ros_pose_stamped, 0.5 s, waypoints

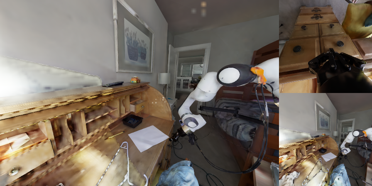R 609 -80 92, 58 29 -77, -30 95 13, 1. Camera 253 605 688, 74 -64 -21, -65 -76 0
pose: {position: {x: 0.6093, y: -0.0800, z: 0.0921}, orientation: {x: -0.121, y: 0.932, z: 0.112, w: 0.323}}
gripper: {position: 0.0006}

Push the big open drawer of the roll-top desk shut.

pose: {position: {x: 0.6342, y: -0.0723, z: 0.0960}, orientation: {x: -0.115, y: 0.931, z: 0.117, w: 0.327}}
gripper: {position: 0.0001}
